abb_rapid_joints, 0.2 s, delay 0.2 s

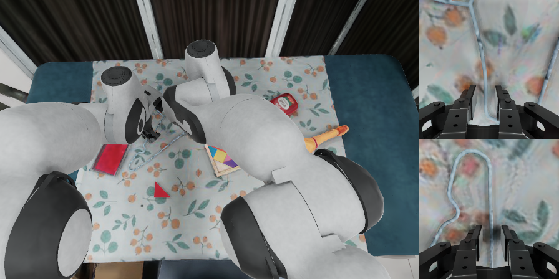R joints 23 55 -3 -77 3 131 27, 690 2 20, 0 -1 -100, -81 -59 1, 22. L joints -7 37 2 -111 -2 147 -12, 615 197 20, -1 0 -100, -61 -80 0, 21. Camera 223 -24 860, 41 2 -91, -1 -100 -2
T_ROB_R: MoveAbsJ [22.7,54.6,-2.9,-76.8,2.9,131.1,27.4], vmax, fine, tool0;
T_ROB_R: g_MoveTo 21.5;
T_ROB_L: MoveAbsJ [-6.8,37.2,2.0,-110.7,-1.6,147.4,-11.7], vmax, fine, tool0;
T_ROB_L: g_MoveTo 21.2;

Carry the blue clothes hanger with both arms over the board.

T_ROB_R: MoveAbsJ [22.6,54.6,-2.8,-76.7,2.9,131.1,27.4], vmax, fine, tool0;
T_ROB_R: g_MoveTo 15.0;
T_ROB_L: g_MoveTo 19.2;
